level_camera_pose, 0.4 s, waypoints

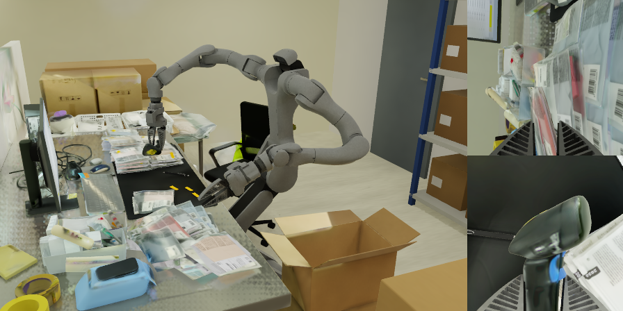R -404 715 2080, -2 100 -9, -98 0 19, 40. L -115 705 1431, -85 44 -31, 39 90 21, 24. Base. Camera 841, 0 34 94, 100 0 0
R399679770498600491402500519040 L471676608415544469539590521024 B500500500

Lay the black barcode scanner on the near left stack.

R402679792499600494401500513000 L471676608415544469539590521026
